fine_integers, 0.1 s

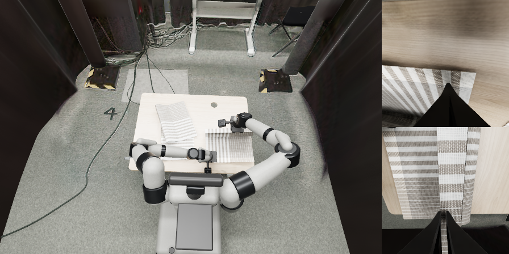R 413 -240 176, 1 -1 -100, 100 1 1, 8. L 293 -114 19, 26 -26 -93, 6 96 -26, 0. Camera -177 27 1299, 47 0 -88, 3 -100 2
41260,-24048,17584,21959,22250,47,772,29272,-11356,1853,438,28489,-3831,0

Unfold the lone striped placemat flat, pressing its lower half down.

44758,-24117,17650,21850,22351,78,44,29067,-11046,1378,430,28725,-3664,0
